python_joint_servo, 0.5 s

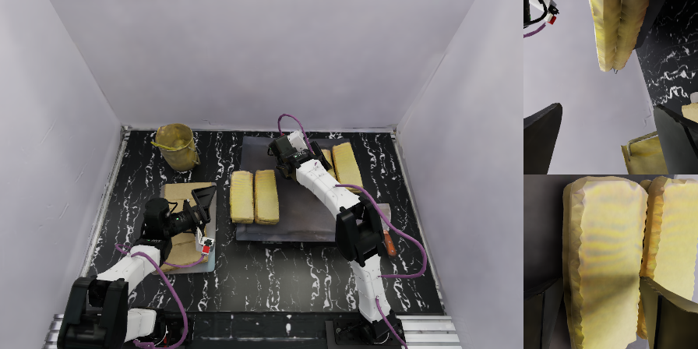R joints 29 129 112 -52 50 0, 480 -187 131, 58 -56 -58, 6 -69 72, 72. L joints -5 78 27 27 50 116, 351 164 159, 52 -82 -24, -4 26 -97, 87. Camera -82 31 985, 53 -2 -85, 0 -100 3
right.servo_j([0.513, 2.257, 1.962, -0.909, 0.879, 0.003])
right.gripper.move(0.072)
left.servo_j([-0.090, 1.366, 0.477, 0.473, 0.873, 2.017])
left.gripper.move(0.087)

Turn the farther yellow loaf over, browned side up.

right.servo_j([0.521, 2.276, 1.967, -0.832, 0.912, 0.016])
left.gripper.move(0.088)
